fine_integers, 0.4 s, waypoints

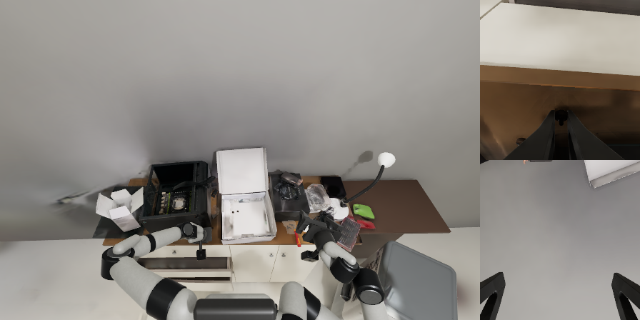R 283 -253 436, 93 2 -37, 10 94 31, 89. L 381 197 15, 26 2 -97, -11 99 -1, 10. Camera -73 -32 1127, 66 4 -75, 2 -100 -3
28315,-25326,43628,3129,19281,2394,8940,38119,19740,1532,-1613,28775,96,998

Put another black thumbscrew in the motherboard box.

28315,-25326,43628,3129,19281,2394,8919,37363,17414,7736,-1690,28746,194,460
